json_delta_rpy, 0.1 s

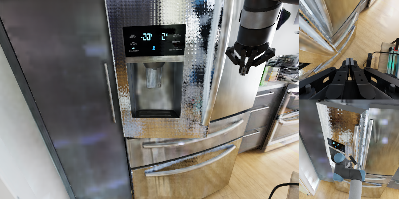R 327 68 379, 30 -34 -89, -77 -63 -2, 1. Camera -29 509 507, 86 -26 -43, -31 -95 -4

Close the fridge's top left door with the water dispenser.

{"arm": {"position": {"x": 2.1, "y": 4.7, "z": 3.3}, "rotation": {"roll": -0.7, "pitch": -0.8, "yaw": 0.3}, "grip": 0.00}}
